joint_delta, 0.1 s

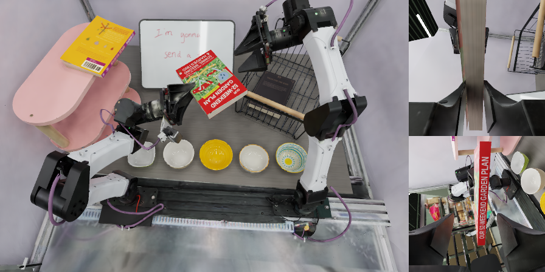R joints 15 119 138 -82 -72 25, 327 -46 387, -12 95 -27, 9 -26 -96, 69. L joints -20 63 24 65 56 70, 252 86 331, 19 -95 24, 6 -23 -97, 20. Camera -187 28 887, 46 2 -89, 6 -100 0

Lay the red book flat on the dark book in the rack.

R500500500500500500499 L500497498528499498480
